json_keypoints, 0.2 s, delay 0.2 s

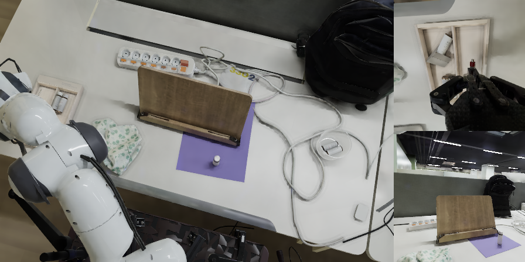R 403 605 77, 0 -1 -100, 7 100 -1, 8. Camera 119 -118 1322, 29 8 -96, 26 -97 0
{"arm": {"points": [403.7, 605.5, 196.8, 402.3, 590.7, 76.8, 404.4, 618.9, 76.7]}}

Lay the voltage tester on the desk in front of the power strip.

{"arm": {"points": [433.7, 566.2, 195.6, 432.9, 555.9, 75.6, 434.3, 575.9, 75.5]}}
